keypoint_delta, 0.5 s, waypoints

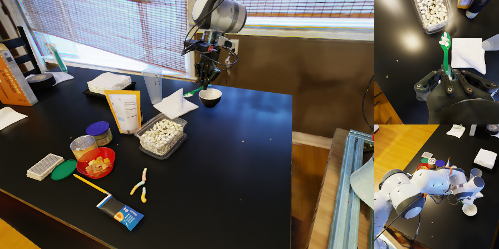R 53 370 784, -22 96 -17, -63 0 78, 17. Camera 515, -3 59 81, 100 5 0

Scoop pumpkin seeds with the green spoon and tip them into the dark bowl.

R602493582492504527520504505
